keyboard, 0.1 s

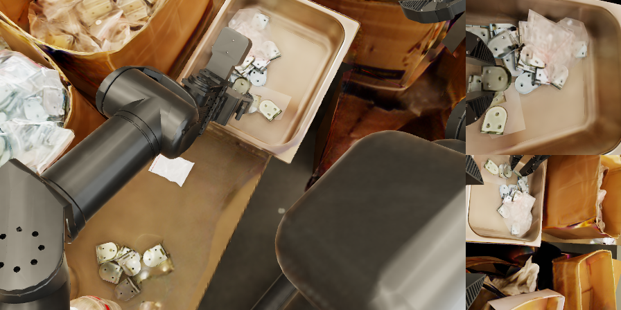R 270 675 505, -77 57 29, 35 0 94, 94. L 7 871 398, 31 83 46, 83 0 -56, 32. Camera 915, 0 95 30, 100 0 0

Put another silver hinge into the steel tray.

L> d1 f1 s1 z13
